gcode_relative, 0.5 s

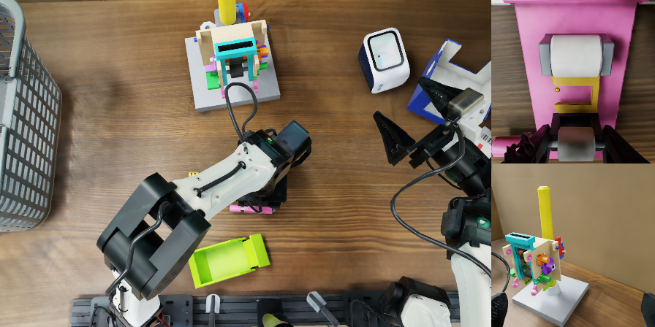R 317 -210 312, 81 59 -1, 59 -81 0, 94. L 229 11 32, -6 0 -100, -9 -100 0, 35. Camera 44 41 903, 29 0 -96, -2 -100 0

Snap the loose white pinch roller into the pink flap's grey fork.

T1 G91 G1 X0.0 Y0.0 Z0.0 A0.0 B0.0 C0.0 S94.7
T2 G91 G1 X-1.6 Y-0.1 Z-3.0 A0.5 B0.4 C-0.5 S0.0
